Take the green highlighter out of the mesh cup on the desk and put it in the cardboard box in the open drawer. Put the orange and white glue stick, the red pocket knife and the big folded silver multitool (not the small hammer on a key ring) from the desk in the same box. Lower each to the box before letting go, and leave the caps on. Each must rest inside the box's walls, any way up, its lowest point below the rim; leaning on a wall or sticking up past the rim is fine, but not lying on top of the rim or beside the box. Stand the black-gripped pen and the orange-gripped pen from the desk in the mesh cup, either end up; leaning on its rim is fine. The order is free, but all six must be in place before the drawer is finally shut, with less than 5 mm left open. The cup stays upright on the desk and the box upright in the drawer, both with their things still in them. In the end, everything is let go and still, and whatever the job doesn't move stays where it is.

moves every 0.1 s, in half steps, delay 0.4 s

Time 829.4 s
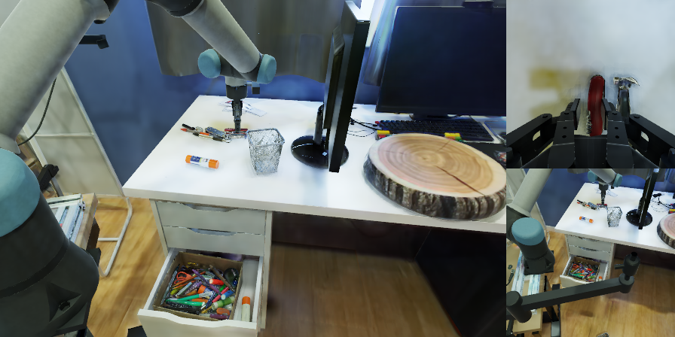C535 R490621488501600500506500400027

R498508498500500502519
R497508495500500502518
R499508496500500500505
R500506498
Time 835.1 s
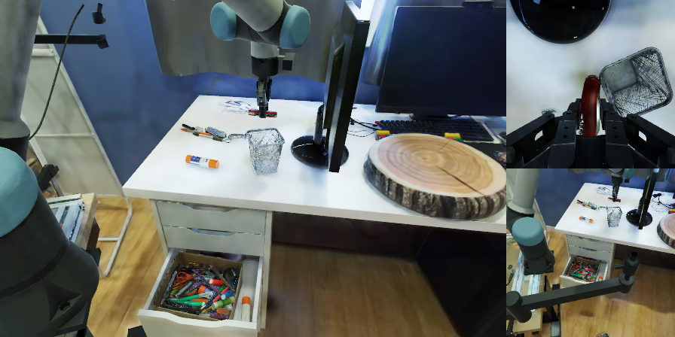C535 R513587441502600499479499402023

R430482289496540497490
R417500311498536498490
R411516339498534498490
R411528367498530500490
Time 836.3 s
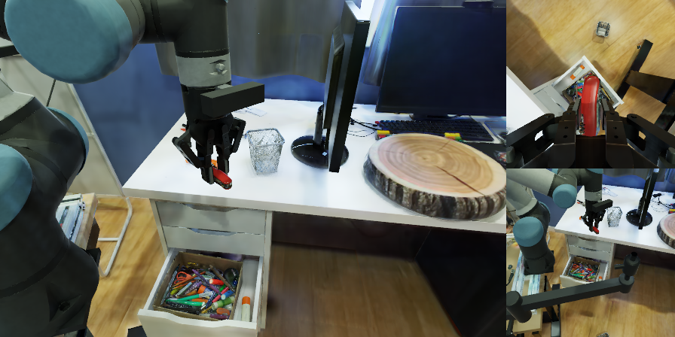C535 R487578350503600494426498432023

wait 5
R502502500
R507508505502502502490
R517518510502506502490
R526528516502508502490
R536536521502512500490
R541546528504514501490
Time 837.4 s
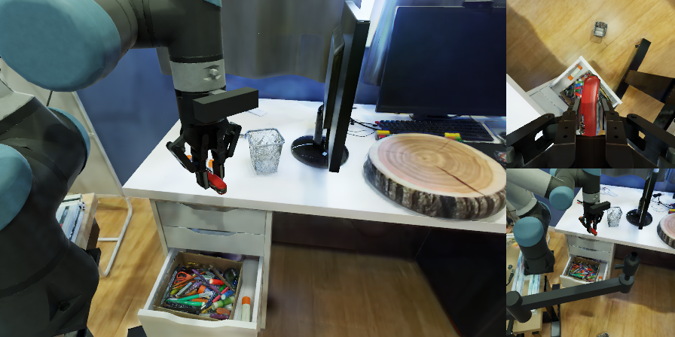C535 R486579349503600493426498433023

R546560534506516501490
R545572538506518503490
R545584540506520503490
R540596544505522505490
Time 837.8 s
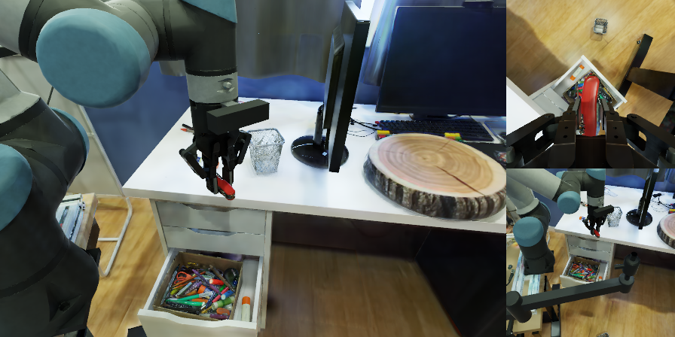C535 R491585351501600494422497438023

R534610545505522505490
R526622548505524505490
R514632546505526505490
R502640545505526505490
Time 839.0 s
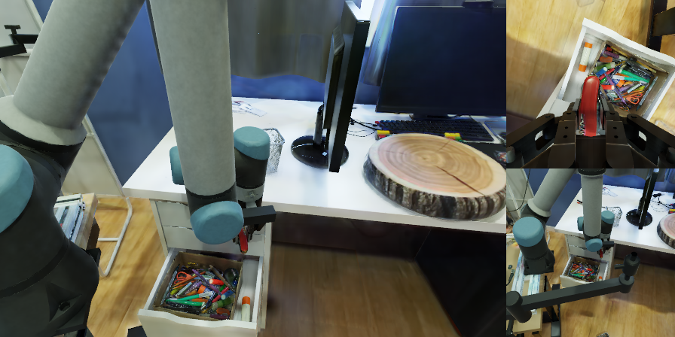C535 R497647372492600504403493477023

R398606496501524508490
R398596492501520508490
R401582489501520508490
R407570485499518508490
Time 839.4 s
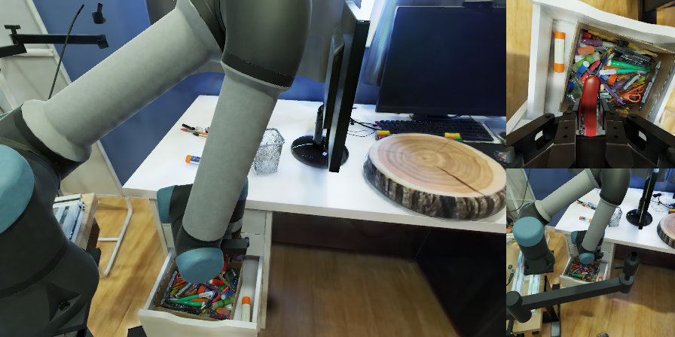C535 R482672374487599507401488493023

R415556484499516506490
R425546486499512506490
R439534488499510504490
R455524490500508502490
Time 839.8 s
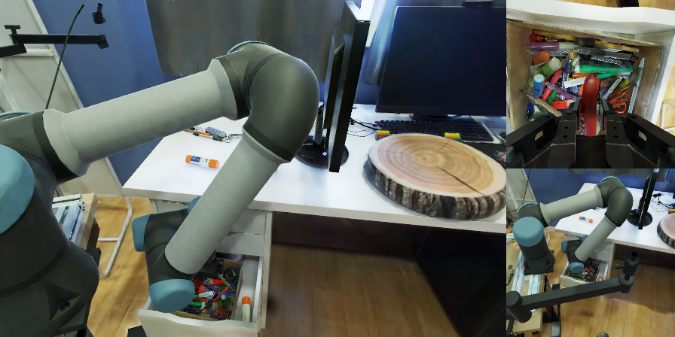C535 R464689373483598509402483506023

R473514494
R488508498
hold
hold
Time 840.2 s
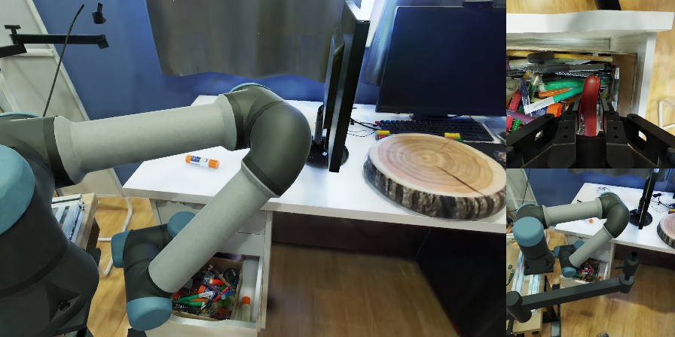C535 R451696370481598510403480514023

hold
hold
R500508502
R500514500
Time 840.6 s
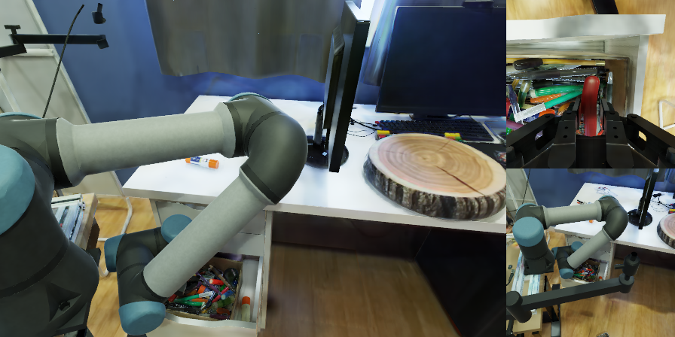C535 R448698369481598510403480516023

R500520500
R500520500
R500518500
R500516500
R500512500
R500510500
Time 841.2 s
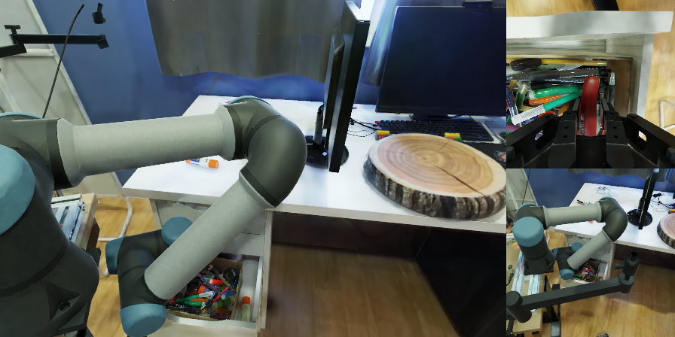C535 R448700369481598510403480515023

R498506500500500502514
R498504500500500502514
R500500500500500502514
R502500500500500500508
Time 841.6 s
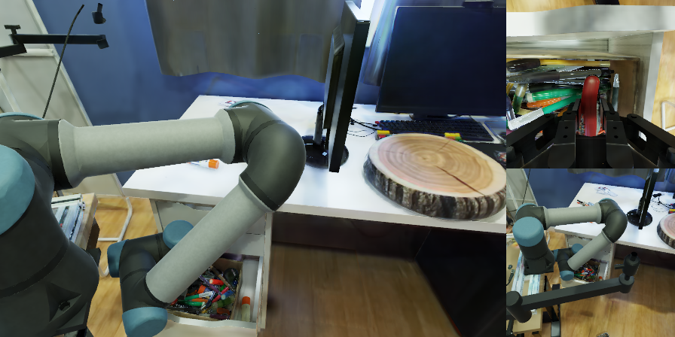C535 R448703369481598510403480515023

hold
hold
hold
hold
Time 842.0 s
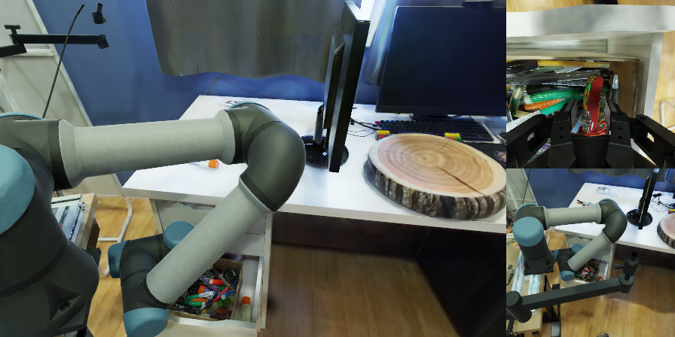C535 R448703369480598510403479516037

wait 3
R502490500
R502482500
R500472500500500500508
R500468500500500500508
R500466500500500500507
R502478500
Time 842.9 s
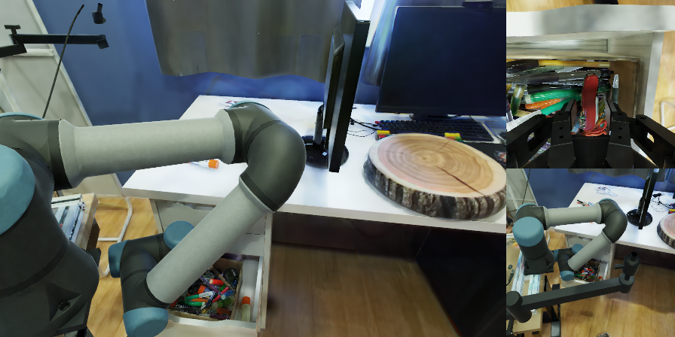C535 R448703369481598510403479515036

R500492500
hold
hold
hold
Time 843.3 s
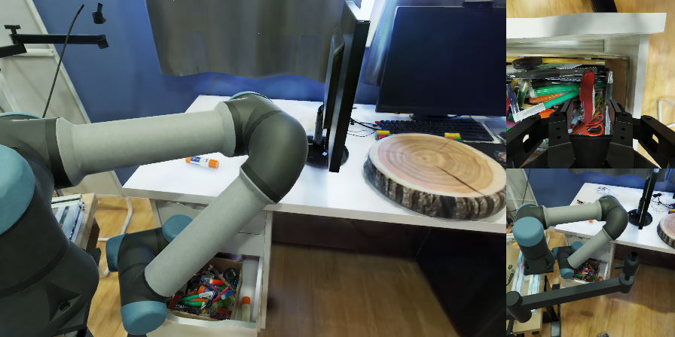C535 R448697369480598510403479516044

R502498500
R514492504502498498500
R529484508
R546474514502494498500
R562464519500492498500
R576452522503490496500
R586440522503490494500
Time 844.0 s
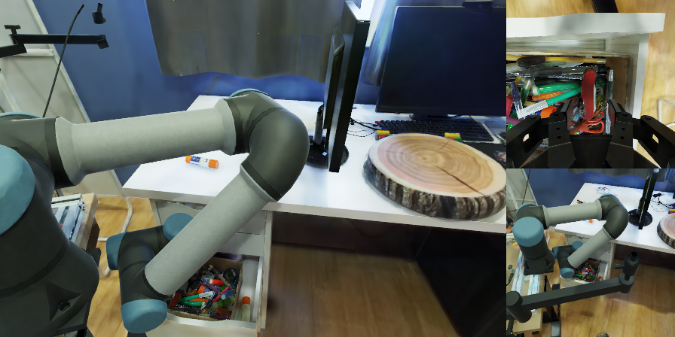C535 R450696370481598510403479515044

R592426521503488494500
R596414519503486494500
R597402515503484494500
R597390511503484492500
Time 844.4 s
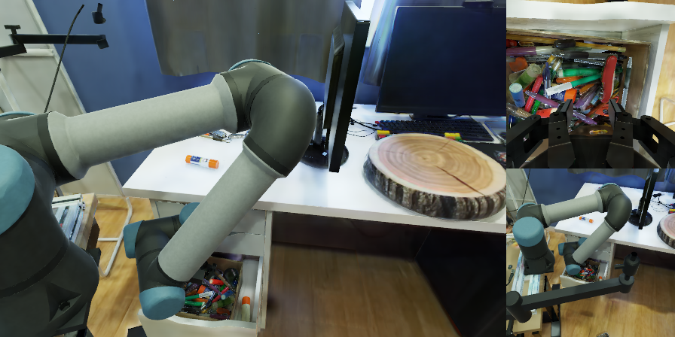C535 R461690373482598511402481510044

R592380504503482492500
R585370499503482492500
R575362494503480492500
R564356489503482492500
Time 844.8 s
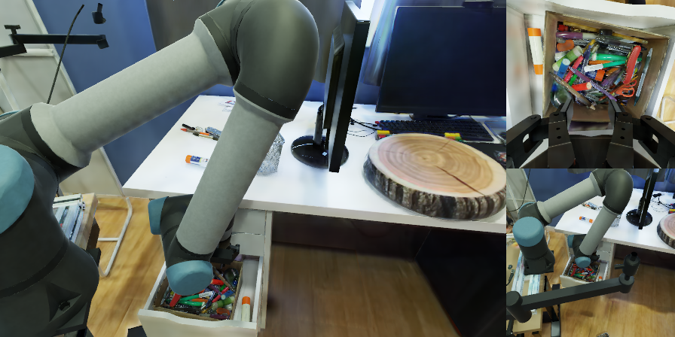C535 R478674376485598511401484501044

R553352483501482492500
R537354477501482494500
R524356473501480492500
R510360469501480492500
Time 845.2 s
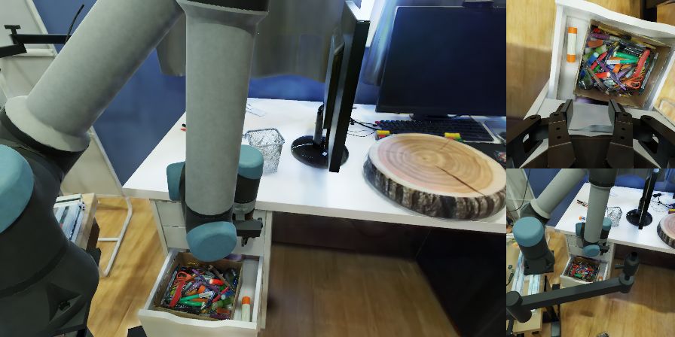C535 R493651376488599511401489489044

R498366467501482492500
R486376466501484494500
R479388465501484494500
R470400468501484494500
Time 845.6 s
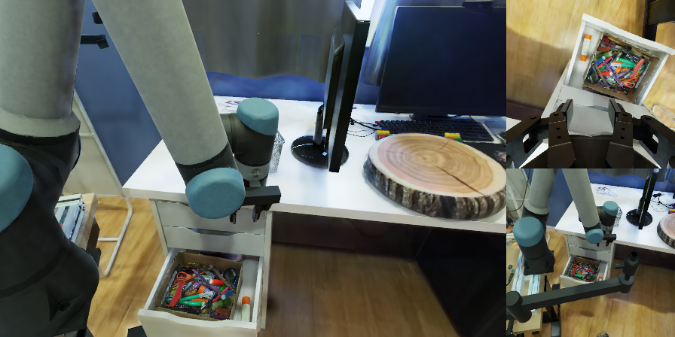C535 R500624372491599511403494477044

R466412469499486494500
R463424473499488496500
R465436475499490496500
R466450479500490498500
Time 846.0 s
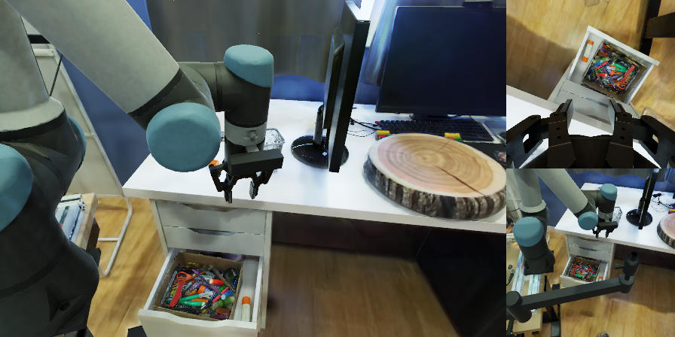C535 R497602367494599511406498467044

R472460482500492498500
R478472487500494498500
R485484492
R492494497
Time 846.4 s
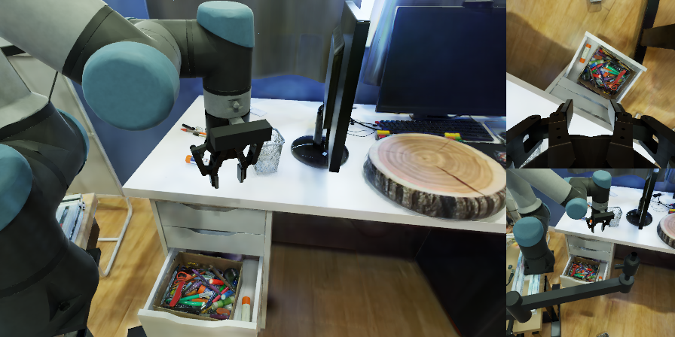C535 R491589362496599510408501460044

hold
hold
hold
hold
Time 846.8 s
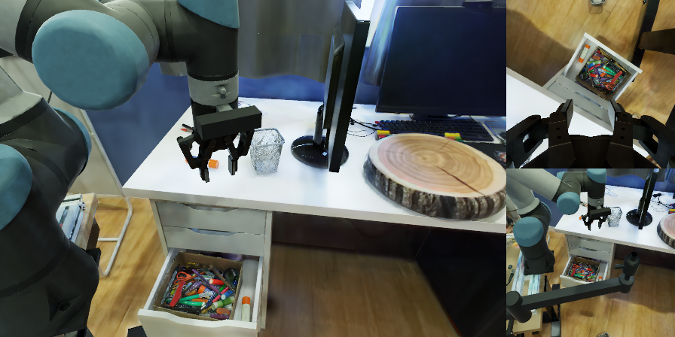C535 R488584360498599510410502457044

R503500506
R517492524498494502500
R539482556498490502500
R558476593496484499500
R567480632496482499500
R565490672494476499500
R554506713494474499500
